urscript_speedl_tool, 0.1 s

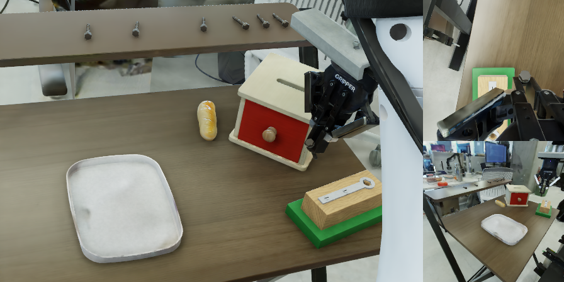R 235 547 694, -23 96 -16, -52 2 85, 13. Camera 690, 9 63 77, 99 -15 0

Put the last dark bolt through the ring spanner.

speedl(in_tool([-0.106, -0.042, -0.058, -0.24, 0.50, 0.46]), a=5)
rq_move(255)
